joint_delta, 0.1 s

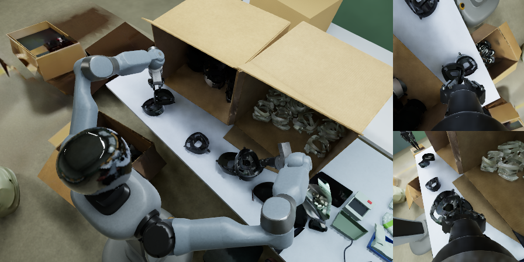R joints -132 -43 71 64 79 -21 -55, 585 -281 117, 11 52 -85, 80 -55 -23, 10. L joints -63 -60 134 -65 -25 -27 54, 590 439 149, 6 20 -98, -77 63 8, 22. Camera -16 -362 1276, 40 33 -85, 63 -78 0

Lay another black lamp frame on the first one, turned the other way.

R514441517527468509493490 L551462504543550499515501
